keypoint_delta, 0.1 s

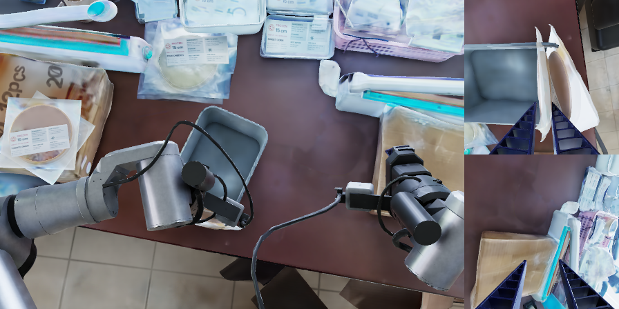R 289 893 206, -6 85 52, -10 -53 84, 48. L -76 978 157, 13 99 6, -42 11 -90, 21. Camera 1095, 0 97 25, 100 0 0

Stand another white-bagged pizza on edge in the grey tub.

R500500500500502497499497504 L498492497501500505497501496
